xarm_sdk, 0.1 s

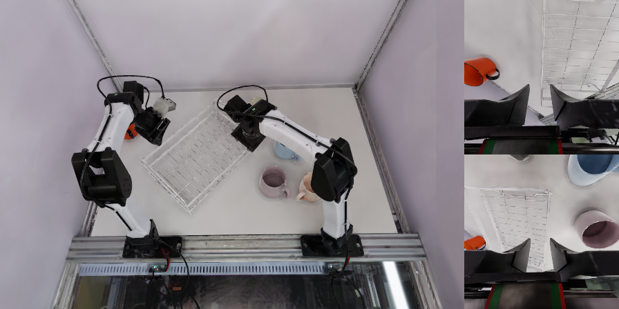R 335 -20 166, 43 -4 -90, -61 -75 -26, 45. L 364 312 164, 28 -21 -94, -65 -76 -2, 46. Camera -180 -4 953, 51 3 -86, 0 -100 -4
right.set_servo_cartesian([334.8, -19.9, 165.6, -164.0, -20.1, -45.0])
right.set_gripper_position(438)
left.set_servo_cartesian([364.0, 311.5, 163.5, -178.8, -20.4, -41.0])
left.set_gripper_position(444)

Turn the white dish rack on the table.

right.set_servo_cartesian([334.0, -26.6, 143.5, -166.6, -21.1, -46.7])
right.set_gripper_position(445)
left.set_servo_cartesian([364.3, 306.8, 146.3, -181.3, -21.0, -41.5])
